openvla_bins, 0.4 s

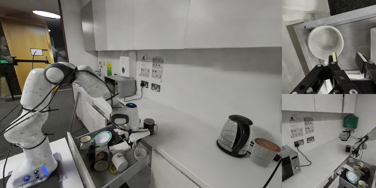R -45 387 847, 5 93 36, -87 21 -43, 40. Camera 571, 4 -95 -31

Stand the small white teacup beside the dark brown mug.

128 142 133 128 129 128 116
